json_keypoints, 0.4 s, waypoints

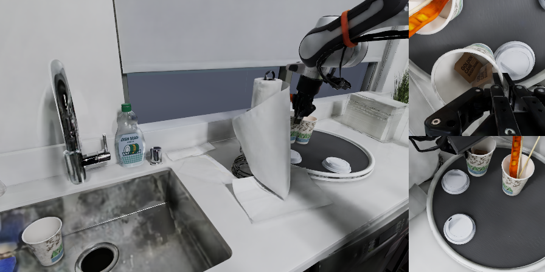R 724 -57 159, 13 2 -99, -95 28 -12, 6. Camera 123 563 437, 84 -35 -41, -37 -93 3
{"arm": {"points": [708.1, -59.2, 277.6, 736.4, -60.7, 160.3, 712.0, -53.4, 157.1]}}

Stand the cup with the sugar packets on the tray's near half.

{"arm": {"points": [657.1, -99.7, 291.4, 680.9, -107.9, 173.6, 663.5, -97.5, 171.1]}}
